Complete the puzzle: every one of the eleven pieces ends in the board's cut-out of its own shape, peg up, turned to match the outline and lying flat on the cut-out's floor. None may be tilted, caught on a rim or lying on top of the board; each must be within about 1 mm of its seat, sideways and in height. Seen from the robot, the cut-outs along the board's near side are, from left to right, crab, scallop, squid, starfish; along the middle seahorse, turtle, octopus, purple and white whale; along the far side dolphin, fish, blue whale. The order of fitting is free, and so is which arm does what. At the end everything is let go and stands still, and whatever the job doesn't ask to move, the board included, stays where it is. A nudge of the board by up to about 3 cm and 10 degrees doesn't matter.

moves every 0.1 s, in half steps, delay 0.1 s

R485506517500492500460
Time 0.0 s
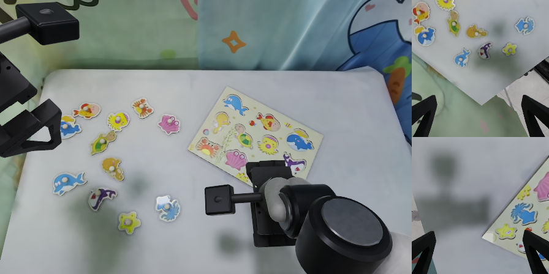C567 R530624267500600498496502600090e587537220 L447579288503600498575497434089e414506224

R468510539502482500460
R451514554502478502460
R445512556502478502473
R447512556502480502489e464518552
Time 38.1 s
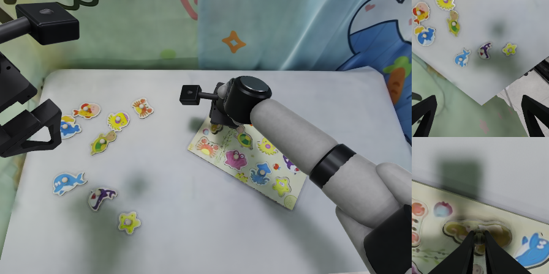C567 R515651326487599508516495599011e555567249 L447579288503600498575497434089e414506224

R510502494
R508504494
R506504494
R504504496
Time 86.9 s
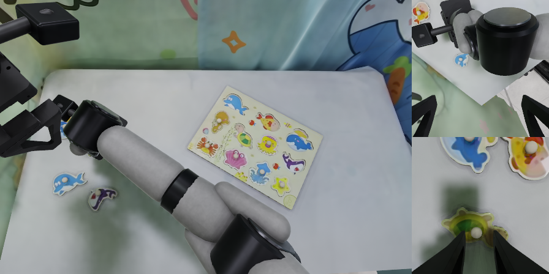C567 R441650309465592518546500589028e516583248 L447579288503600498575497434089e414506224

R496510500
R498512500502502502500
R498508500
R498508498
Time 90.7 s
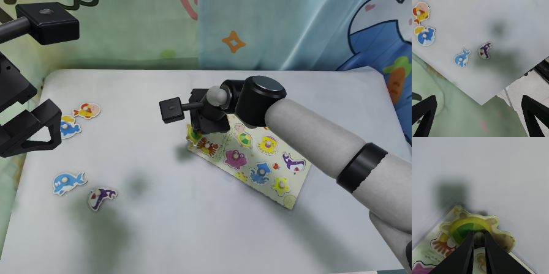C567 R503643316468595494472497596011e562560247 L447579288503600498575497434089e414506224

R578502512502480496491
R574506507502480496491
R578508508500478496490
R576510508500476496491
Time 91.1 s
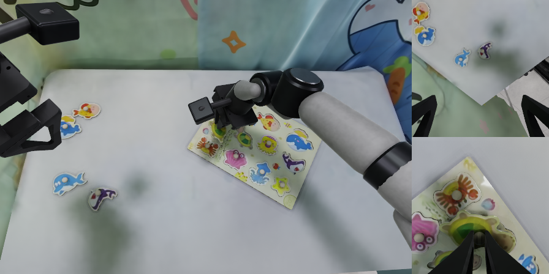C567 R519643319472596490455496589011e564559246 L447579288503600498575497434089e414506224

R564510505500480496491
R552512502500480498491
R546510504500480498490
R534510504500484498491
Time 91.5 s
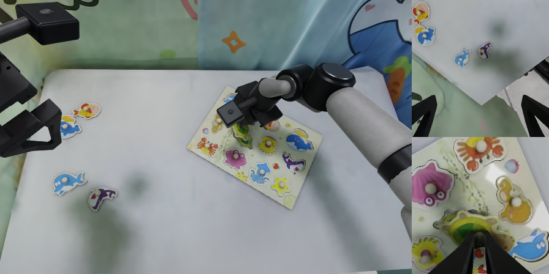C567 R530644320476596488444497583011e563560247 L447579288503600498575497434089e414506224

R522514499498484498490
R516516499500482500491
R510514498500486500491
R500516496498494500490
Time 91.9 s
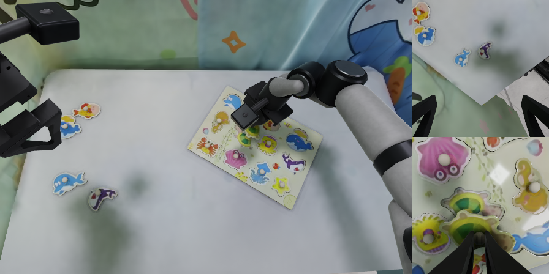C567 R535646320479597485436497577011e560562249 L447579288503600498575497434089e414506224

R492516498
R490516498
R494512496
R494508494
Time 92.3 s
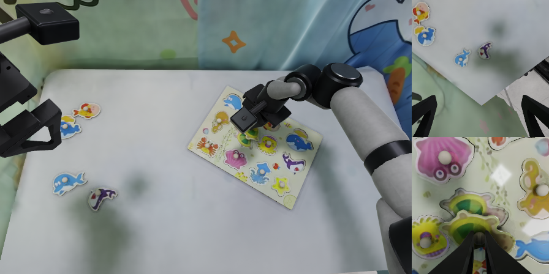C567 R534649320479596484435499576011e559563249 L447579288503600498575497434089e414506224

R494508494
R490508492
R494508492
R498506496
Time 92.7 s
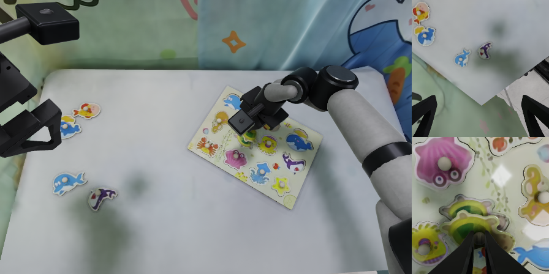C567 R533649319479596484434499575011e559564249 L447579288503600498575497434089e414506224

hold
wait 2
R500504496502498500490
R502506494
R502508492
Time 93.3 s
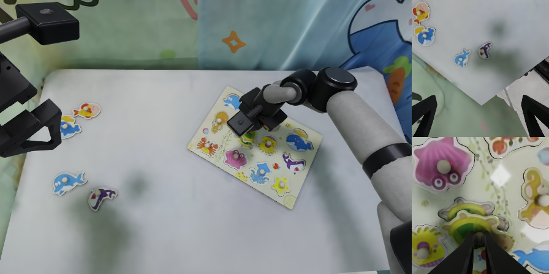C567 R533650318479597485434497575011e559564249 L447579288503600498575497434089e414506224

R500508494
R494508494
R494506494
R494506492
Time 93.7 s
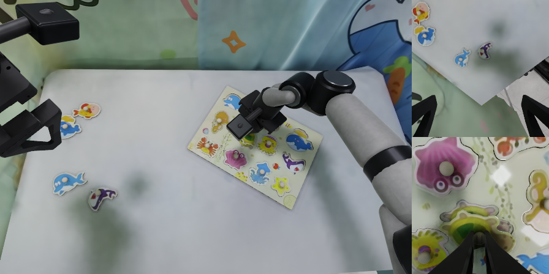C567 R532651317479597485434498575011e560564248 L447579288503600498575497434089e414506224

R496504492
R494502492
R494500492
R496500496
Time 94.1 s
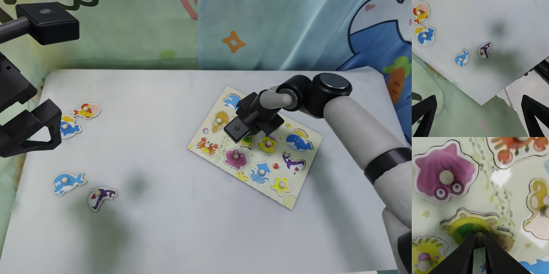C567 R531652316479597484434498575011e561564247 L447579288503600498575497434089e414506224

hold
hold
hold
R502498500502500500514
R500500500502500502511
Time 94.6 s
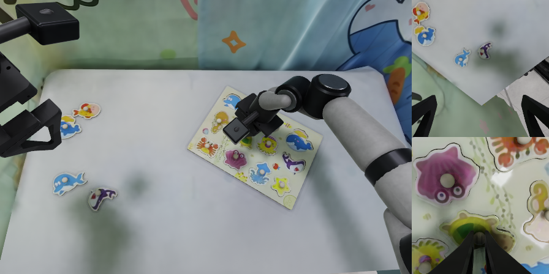C567 R530652316479597485434498575012e562564247 L447579288503600498575497434089e414506224

R502500500500500500509
hold
hold
hold
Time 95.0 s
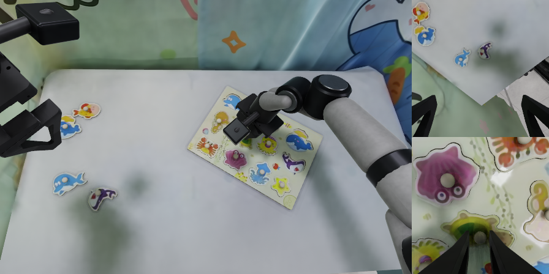C567 R531652316479597485434497575020e563563247 L447579288503600498575497434089e414506224

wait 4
R484486493498502502508
R467470488498504502508
R447468483498504504505
R437472485498506504500
R439480483498506504500
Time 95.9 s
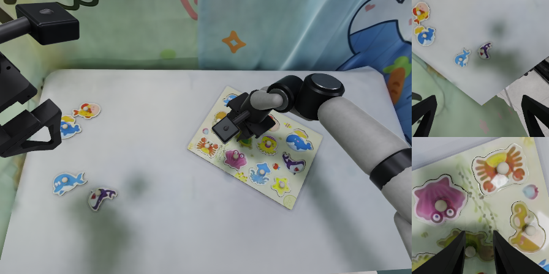C567 R521647313476596484438497578028e564561246 L447579288503600498575497434089e414506224

R433486481498506506500
R433488481498506504500
R429488481498504504500
R453492488
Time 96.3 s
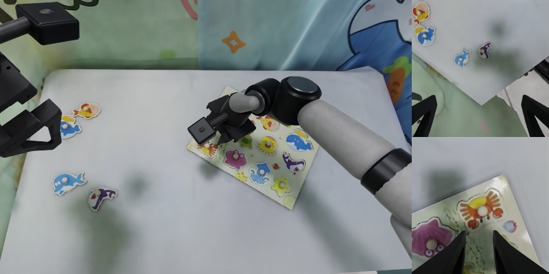C567 R508645309473595483441498581028e564561246 L447579288503600498575497434089e414506224

R449492488498502504500
R437494483498506504500
R425494478498504506500
R417492476498502508500
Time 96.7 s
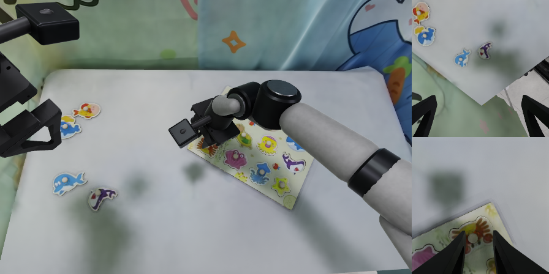C567 R497644306470594483444497583028e562561247 L447579288503600498575497434089e414506224

R421496476496504506500
R425500474496504504500
R421498474498504506500
R419498474498504506500
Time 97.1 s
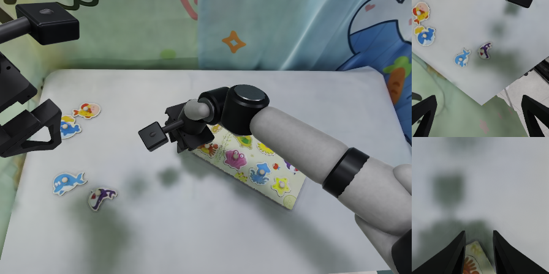C567 R485643303467593482447497585028e558563248 L447579288503600498575497434089e414506224

R423500474496504506500
R421498474496504506500
R419500472496504506500
R421500472498504506500
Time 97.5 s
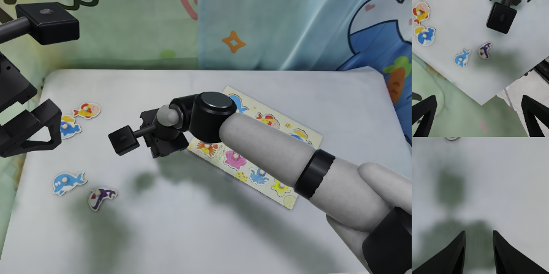C567 R471643300464591482451498587028e552566250 L447579288503600498575497434089e414506224

R421502472498504506500
R421502474496504504500
R427504477496504504500
R429504477498504504500
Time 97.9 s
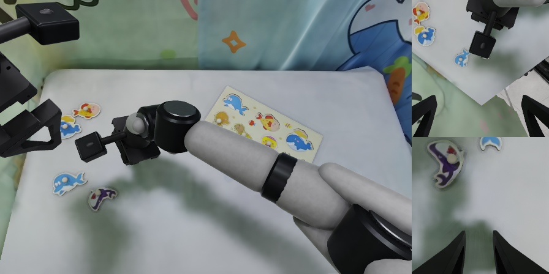C567 R456643295460590481454498589028e544570251 L447579288503600498575497434089e414506224

R429508477498506504500
R429508477498506504500
R423506474496504506500
R427506477496506506500
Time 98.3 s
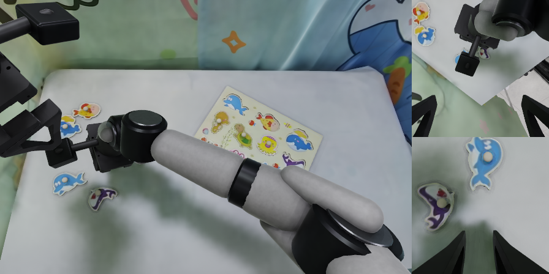C567 R443644291457588481458499591028e536574252 L447579288503600498575497434089e414506224

R435504481498506506500
R455500488
R464502492500504502500
R468506493498504502500
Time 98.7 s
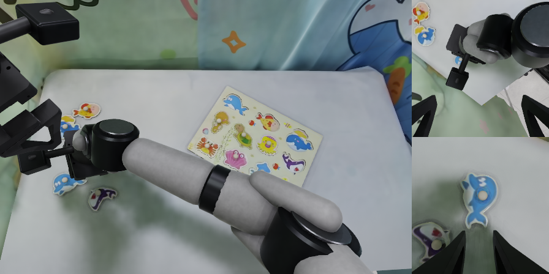C567 R432646288454587481461499592028e528577251 L447579288503600498575497434089e414506224

R468506491
R472504493498502502500
R476500495
R482502497500504504500
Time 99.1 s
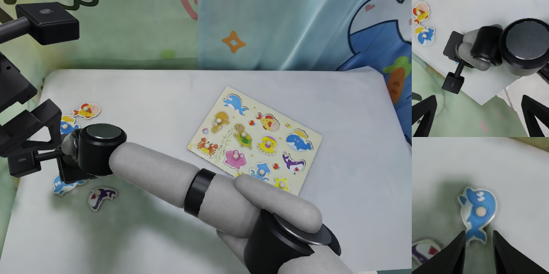C567 R428647286453586480462501592028e525578251 L447579288503600498575497434089e414506224

R486502499
R490506500500504502500
R488504499
R488502499500504502500
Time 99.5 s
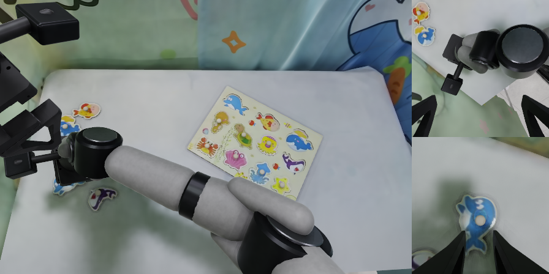C567 R426648286452586481463500593028e523579250 L447579288503600498575497434089e414506224

R488502499
R492502502
R496500502
R498498504
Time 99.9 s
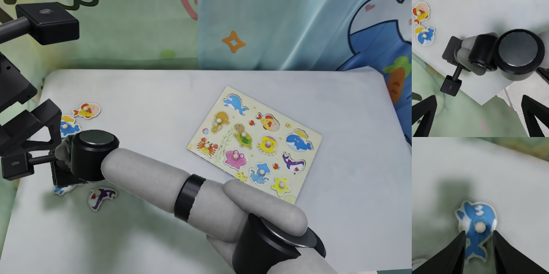C567 R425649285451585481464500593028e522580250 L447579288503600498575497434089e414506224

R498498504
R498498504
R498498502
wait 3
R494504498
R490510496
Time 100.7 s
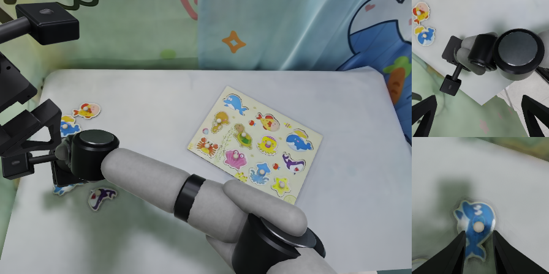C567 R425649286451585482465500594028e521580250 L447579288503600498575497434089e414506224

R488510493
R492512496
R496512498
R496510496
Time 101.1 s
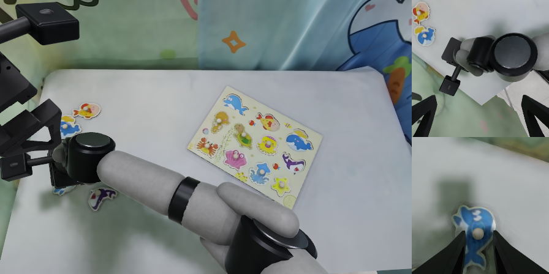C567 R423651285451586482465500594028e520581249 L447579288503600498575497434089e414506224

R496506498
R496506498
R498506498
R500506498
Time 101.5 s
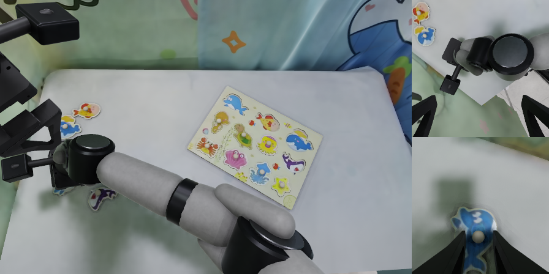C567 R423652285451585482465500594028e519581249 L447579288503600498575497434089e414506224

R500506498
R500504500
hold
hold
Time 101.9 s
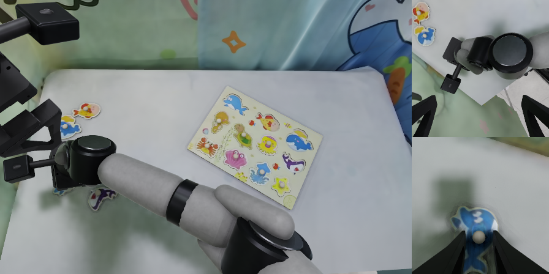C567 R423653285451586482465500594028e519581249 L447579288503600498575497434089e414506224

hold
hold
hold
hold
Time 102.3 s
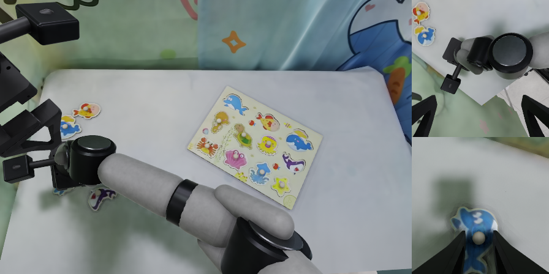C567 R423653285451585482465500594028e519581249 L447579288503600498575497434089e414506224

R500500500498500502473
R500500500498500502473
R500500498498500500486
R500502498500500500491
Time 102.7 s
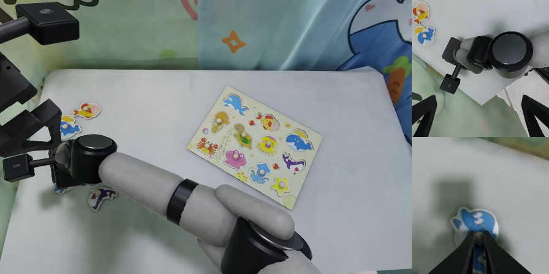C567 R423653285450585482465500594011e520581249 L447579288503600498575497434089e414506224

R500502498500500500491
R500500498500500500491
R518482507500506498491
R533464516500512496491
R553464530502518496491
R566476539504520496491
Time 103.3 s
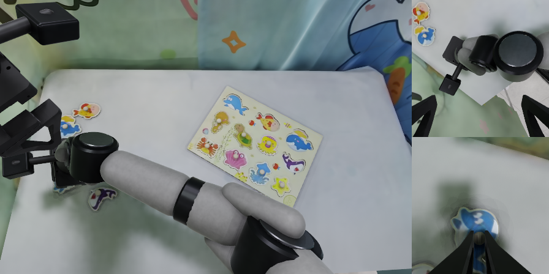C567 R428647288450585486473500596011e526581250 L447579288503600498575497434089e414506224

R570484541504520496491
R572488541502520496491
R568484539502520498491
R568486539504518496491
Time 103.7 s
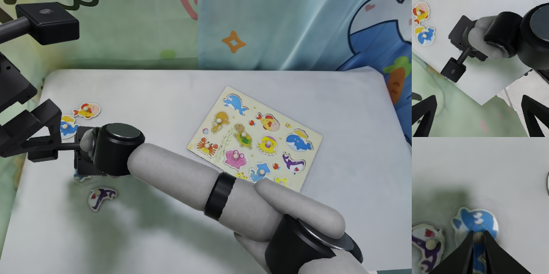C567 R441645295450587493486500599011e535580250 L447579288503600498575497434089e414506224

R570490539504518496491
R570490539502518496491
R568492539502518498491
R568494537502518498491
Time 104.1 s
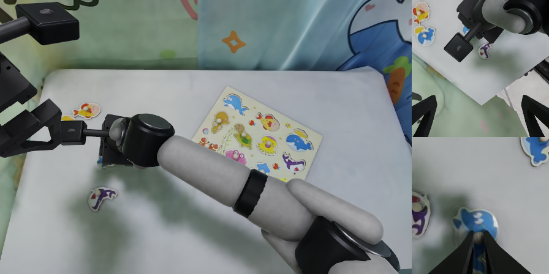C567 R454643302451587500497498600011e544579249 L447579288503600498575497434089e414506224

R570496537502518498491
R569498533502516496491
R571500533500516496491
R569496533500516498491
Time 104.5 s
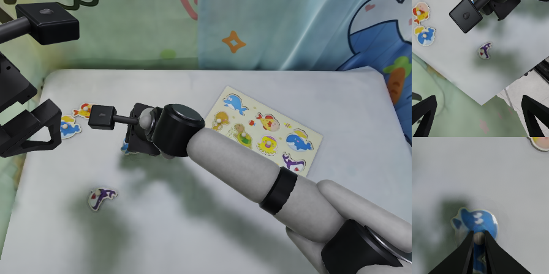C567 R466643308453588505506498600011e550578247 L447579288503600498575497434089e414506224

R568494537502516498491
R568498535502516496491
R569502533502516498491
R568502535502518498491
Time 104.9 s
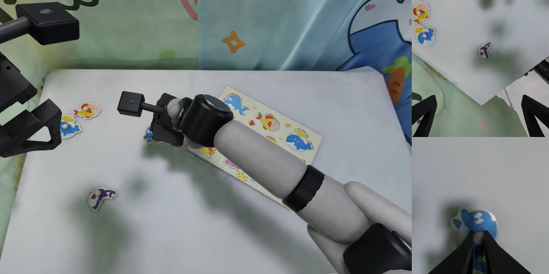C567 R479642315455589511517497598011e555577246 L447579288503600498575497434089e414506224

R570502535502518498491
R569500533502516498491
R568500535502516496491
R572502535500516496491
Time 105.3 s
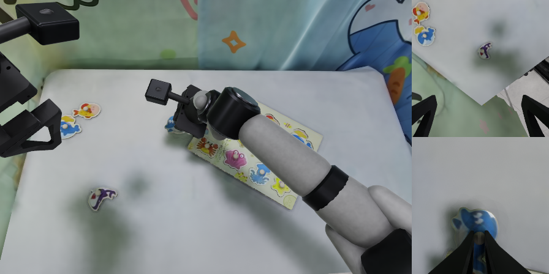C567 R492642321458589517528495596011e560576244 L447579288503600498575497434089e414506224

R570502535500516498491
R568502535502516498491
R567504533502518498491
R567504531502518498491
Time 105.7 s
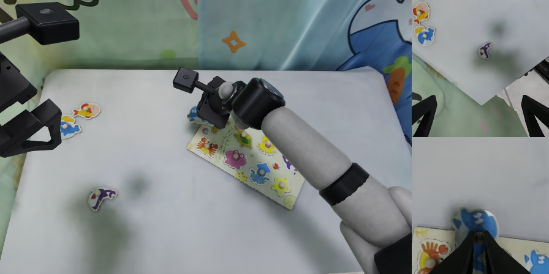C567 R506643329462590523540494591011e562575243 L447579288503600498575497434089e414506224

R569504533502516498491
R568504537502518496491
R568506537502518496491
R560502535504518498491
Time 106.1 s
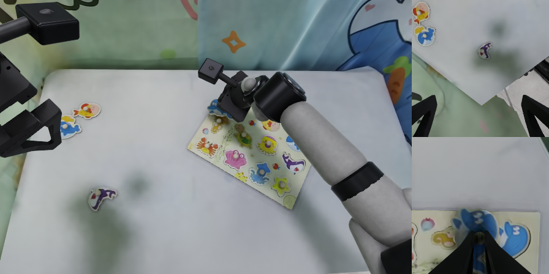C567 R521644336467590528551493585011e563575243 L447579288503600498575497434089e414506224

R553502532504516498491
R543506528502514498491
R533506522502512498491
R525502519504514498491
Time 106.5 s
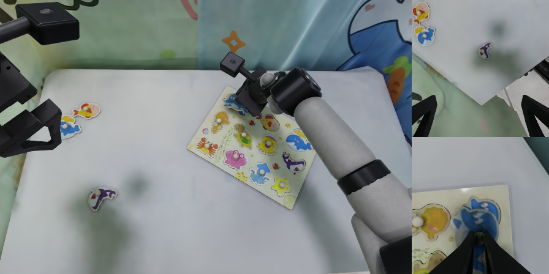C567 R529646340471591531559491580011e562575244 L447579288503600498575497434089e414506224

R519504515502514498491
R516510509500512498491
R506514504500506498491
R498512504
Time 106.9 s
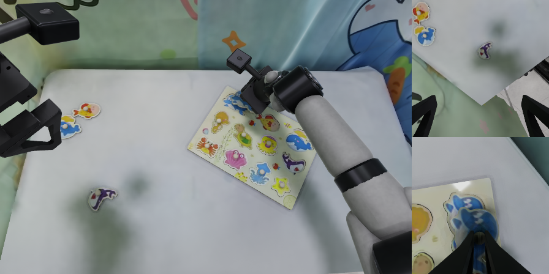C567 R532647342474590534564490576011e561576244 L447579288503600498575497434089e414506224

R494510502
R496508502
R496506502
R494504502
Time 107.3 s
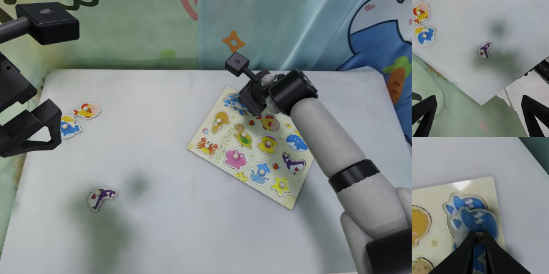C567 R531649341474591533564490576011e560577245 L447579288503600498575497434089e414506224

R492504502
R492504502
R496504502
hold
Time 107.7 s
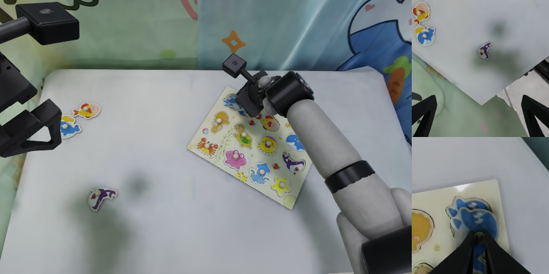C567 R529650341474591534564490576011e559578245 L447579288503600498575497434089e414506224

hold
R500496504
R500498504
hold
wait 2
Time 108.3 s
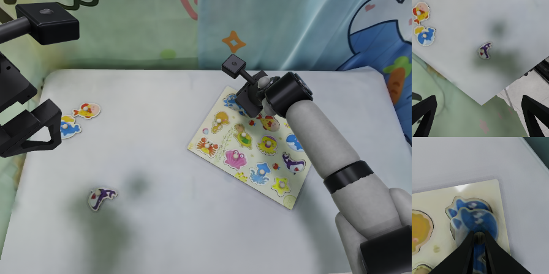C567 R529651341475591534564490576011e559578245 L447579288503600498575497434089e414506224

hold
R500494504
R498492506
R498492508502498502491
R498492508
R498498504
R496504498
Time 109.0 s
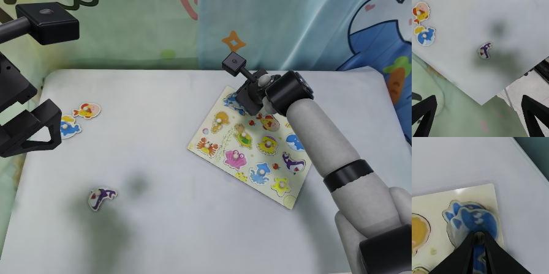C567 R529650343474590535564489576011e558578245 L447579288503600498575497434089e414506224

R492508496
R490508496
R490506496
R490504496
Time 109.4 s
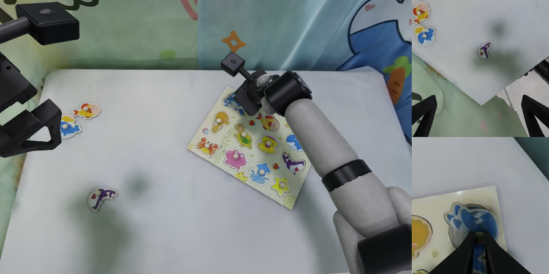C567 R528650343474590535564489576011e558578245 L447579288503600498575497434089e414506224

R490502498
R488502497
R488500497
R490500498
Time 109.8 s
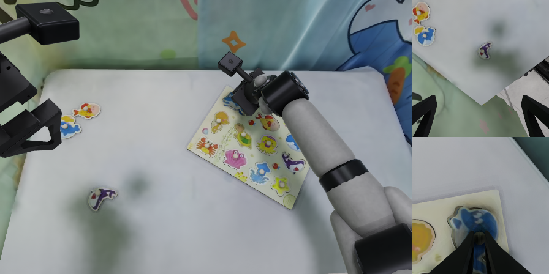C567 R526650343473590536564489576011e557578245 L447579288503600498575497434089e414506224

R490502496
R490502496
R492502496
R494502496
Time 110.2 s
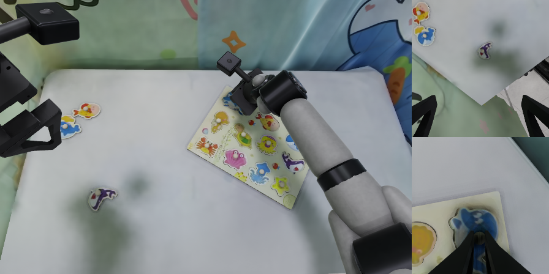C567 R526650343474590536564489576011e557578245 L447579288503600498575497434089e414506224

R496502496
R494502496
R496502496
R496502498
R498502498
